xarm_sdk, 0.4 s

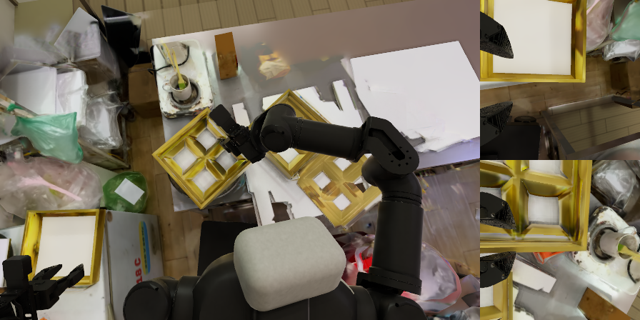R 455 124 192, 38 28 -88, 72 -68 10, 32. L 4 584 205, 37 2 -93, 8 -100 1, 61. Camera 155 69 1102, 23 1 -97, 5 -100 0
right.set_servo_cartesian([455.5, 123.8, 191.7, 173.4, -27.5, 49.8])
right.set_gripper_position(294)
left.set_servo_cartesian([4.4, 583.6, 204.8, 179.7, -22.0, 4.6])
left.set_gripper_position(557)

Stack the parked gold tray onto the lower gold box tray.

right.set_servo_cartesian([453.4, 118.3, 216.3, 174.9, -27.8, 49.1])
right.set_gripper_position(364)
left.set_servo_cartesian([4.4, 583.7, 204.9, 179.7, -22.0, 4.5])
left.set_gripper_position(558)
